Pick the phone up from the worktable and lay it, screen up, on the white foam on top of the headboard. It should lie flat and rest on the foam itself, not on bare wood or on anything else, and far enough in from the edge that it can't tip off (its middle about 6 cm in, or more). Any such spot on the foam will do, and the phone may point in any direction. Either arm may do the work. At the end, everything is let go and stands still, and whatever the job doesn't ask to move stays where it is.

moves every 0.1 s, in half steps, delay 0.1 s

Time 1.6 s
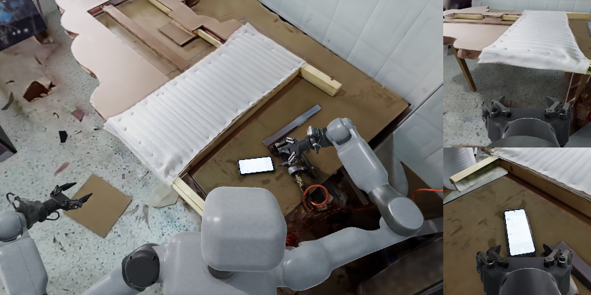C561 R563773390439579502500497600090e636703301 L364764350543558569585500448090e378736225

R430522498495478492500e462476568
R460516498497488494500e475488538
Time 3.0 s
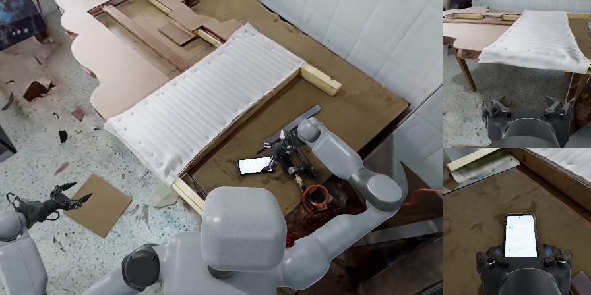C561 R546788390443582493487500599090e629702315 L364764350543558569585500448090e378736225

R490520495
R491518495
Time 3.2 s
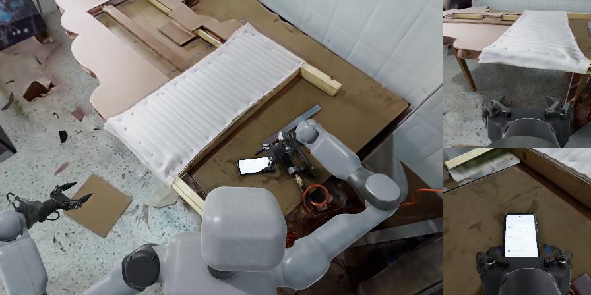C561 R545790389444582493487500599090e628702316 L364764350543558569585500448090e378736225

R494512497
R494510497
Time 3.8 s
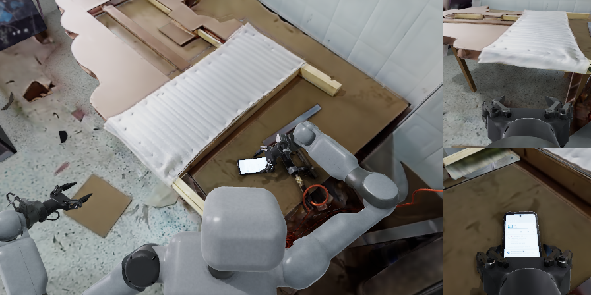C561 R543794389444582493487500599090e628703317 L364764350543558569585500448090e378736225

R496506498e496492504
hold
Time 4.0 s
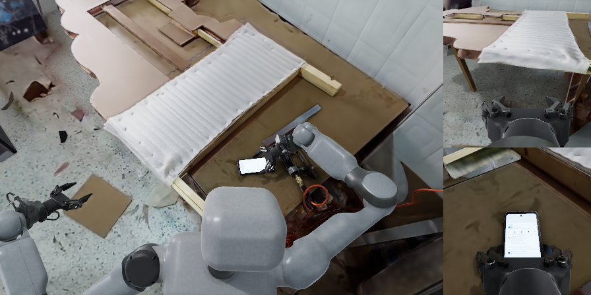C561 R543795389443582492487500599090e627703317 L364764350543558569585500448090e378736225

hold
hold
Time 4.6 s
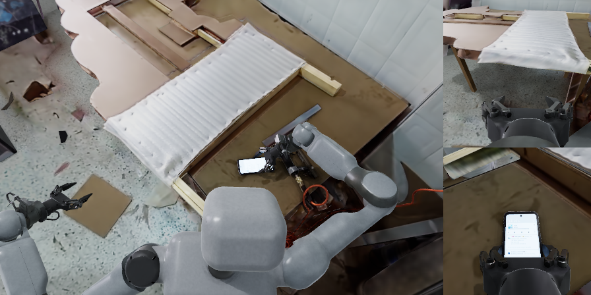C561 R543795389444582493487500599082e627702318 L364764350543558569585500448090e378736225

R502500500500500500460
R500476500
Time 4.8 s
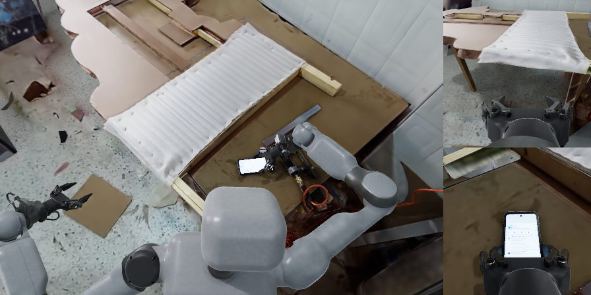C561 R543795389444582493487500599082e627702318 L364764350543558569585500448090e378736225

R496452502
R481424514
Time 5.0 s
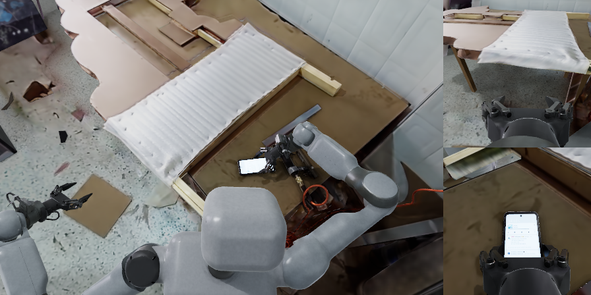C561 R543793388444583492487501599082e627701317 L364764350543558569585500448090e378736225

R472410519
R456412526504502504490
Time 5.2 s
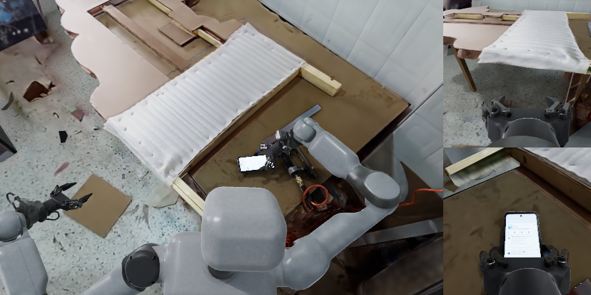C561 R542786389444582492487501599082e627699317 L364764350543558569585500448090e378736225

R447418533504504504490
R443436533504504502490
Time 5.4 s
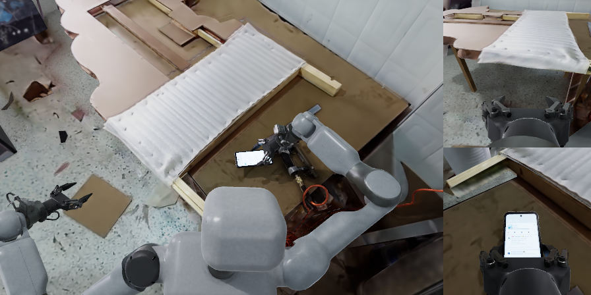C561 R538778391443582493489501599082e626697318 L364764350543558569585500448090e378736225

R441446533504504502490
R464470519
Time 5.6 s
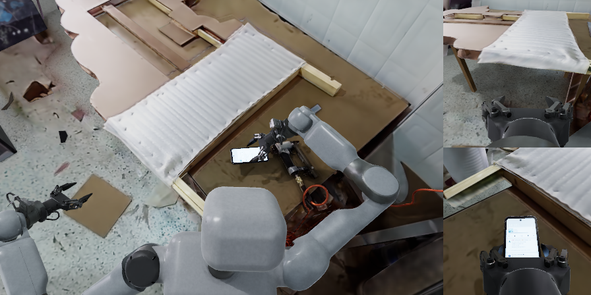C561 R532772395442582495491500600073e623695321 L364764350543558569585500448089e378736225

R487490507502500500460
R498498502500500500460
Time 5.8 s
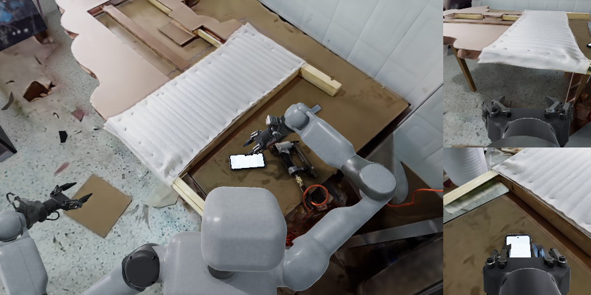C561 R529769396442582496492499600043e622694322 L364764350543558569585500448089e378736225

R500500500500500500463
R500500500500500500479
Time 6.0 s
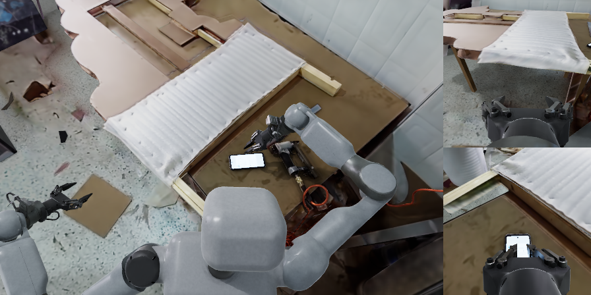C561 R529769396442582496492499600013e622694322 L364764350543558569585500448089e378736225

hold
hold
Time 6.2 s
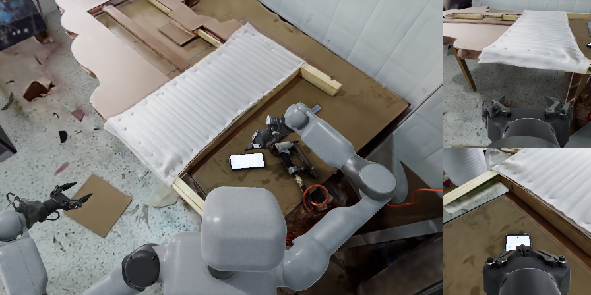C561 R529769396442582496492499600000e622694322 L364764350543558569585500448089e378736225

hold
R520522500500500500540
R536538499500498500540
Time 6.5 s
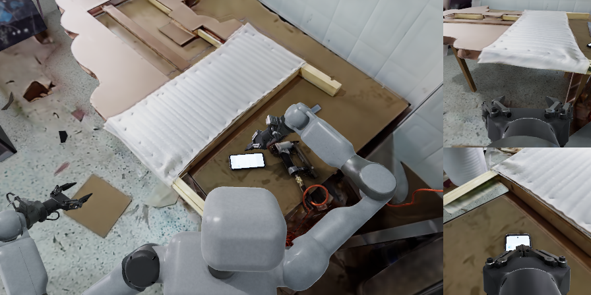C561 R530770396442582496491499600004e622694322 L364764350543558569585500448089e378736225

R544544498498500498540
R526526500498502498540
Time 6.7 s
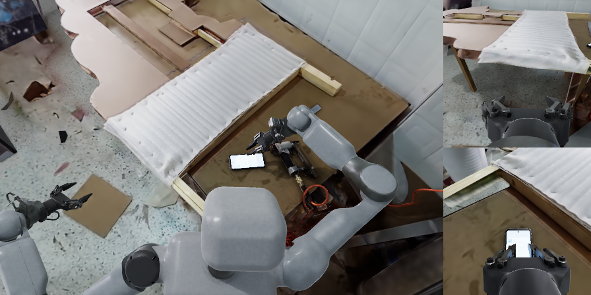C561 R533774396443582495490499600033e623695321 L364764350543558569585500448089e378736225

R518520500498500500540
R518522500500500500538
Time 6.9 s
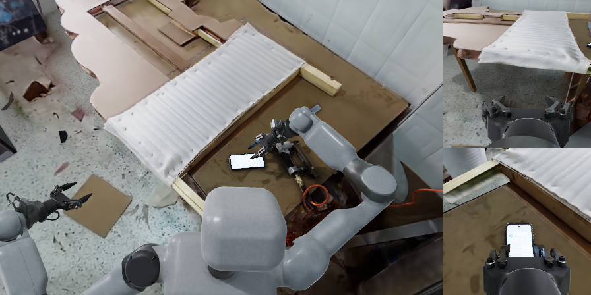C561 R536776396443582495490499600059e624696321 L364764350543558569585500448089e378736225

R520526500498500500523
R516522499498500500510
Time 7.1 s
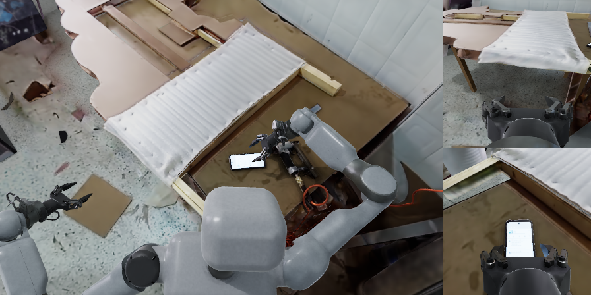C561 R537778396443582495490499600083e624697321 L364764350543558569585500448089e378736225

R514518501
R510514501
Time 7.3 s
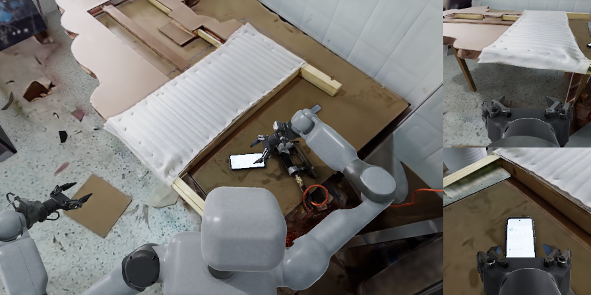C561 R539780396443582494490500600089e624698321 L364764350543558569585500448089e378736225

R510512501
R510512499
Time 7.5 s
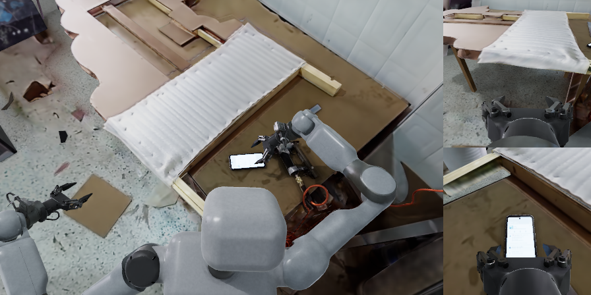C561 R539781396443582494490500600089e624698320 L364764350543558569585500448089e378736225

R508510501e498492500
R508510501e498492500
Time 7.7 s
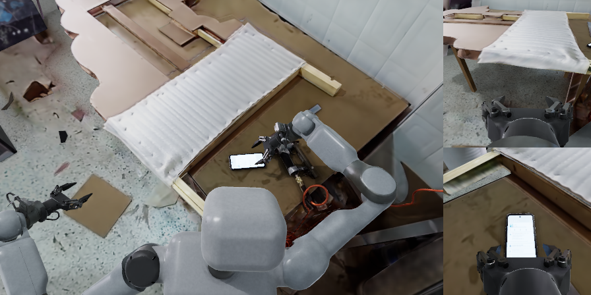C561 R540782396443582494490500600089e624698320 L364764350543558569585500448089e378736225

R506506501
hold
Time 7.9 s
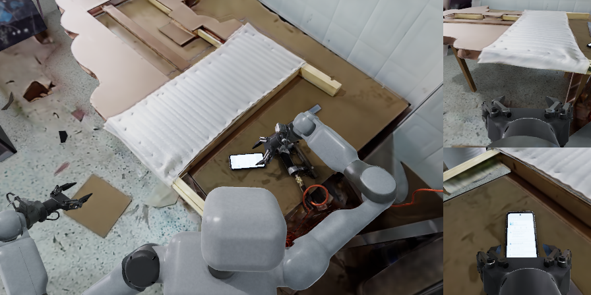C561 R541783395443582494490500600089e624697320 L364764350543558569585500448089e378736225

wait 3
R486516499
R472528497
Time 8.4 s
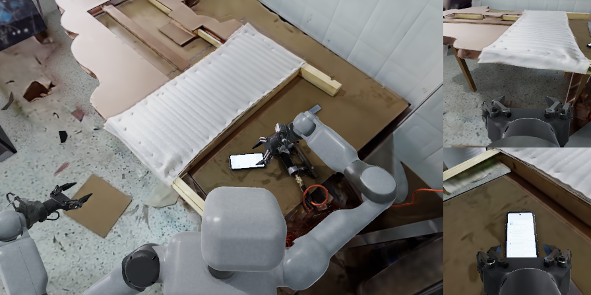C561 R541784396443582495491500600089e624698320 L364764350543558569585500448089e378736225

R471528491
R477526490
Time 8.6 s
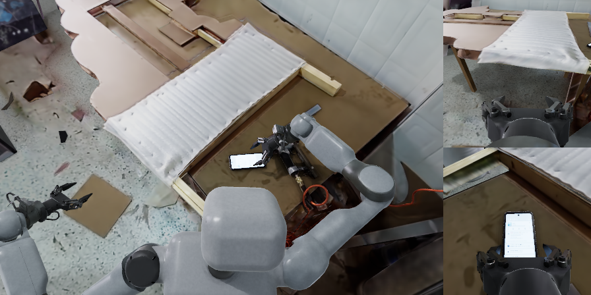C561 R538787396443582495491500600089e623698322 L364764350543558569585500448089e378736225

R481524494
R483522491
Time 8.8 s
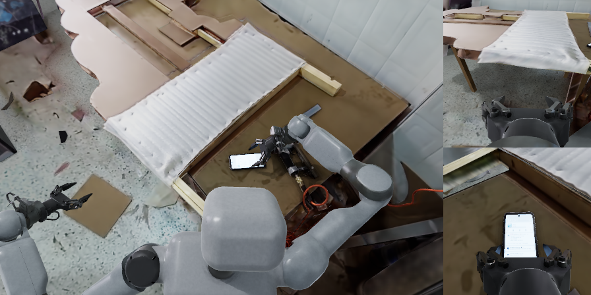C561 R536789396443582495491500600089e623699323 L364764350543558569585500448089e378736225

R486518495
R490514495
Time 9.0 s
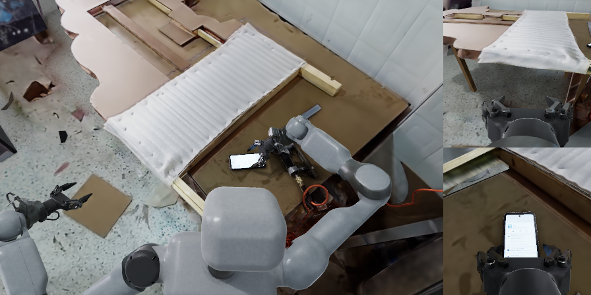C561 R535791396443582495491500600089e622699323 L364764350543558569585500448089e378736225

R491512495
R492512497
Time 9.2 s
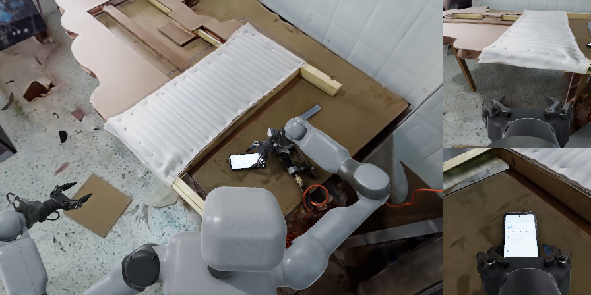C561 R534792395443582495491500600089e622700324 L364764350543558569585500448089e378736225

R491512495
R493512495
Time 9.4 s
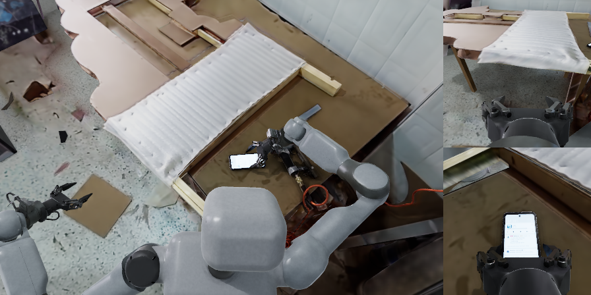C561 R534793395443582495491500600089e622700324 L364764350543558569585500448089e378736225

R493512495
R494508497
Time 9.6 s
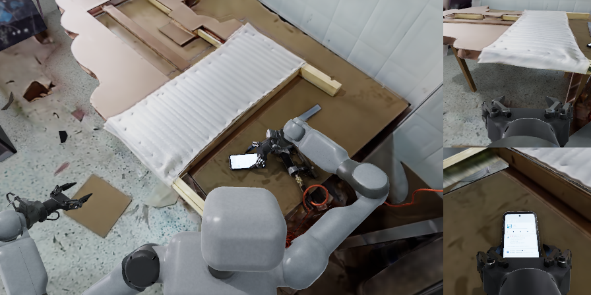C561 R533794395443582495491500600089e622700325 L364764350543558569585500448089e378736225

R496504496
R498502496
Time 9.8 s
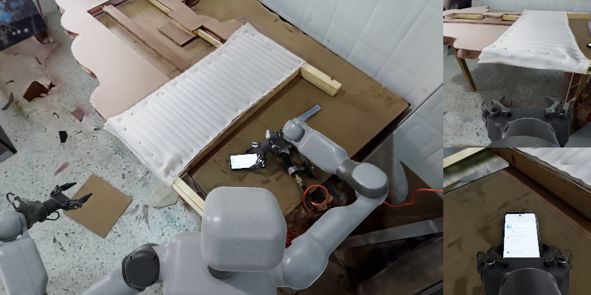C561 R533794395443582495491500600089e621701325 L364764350543558569585500448089e378736225

hold
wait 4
R500500500500502500460
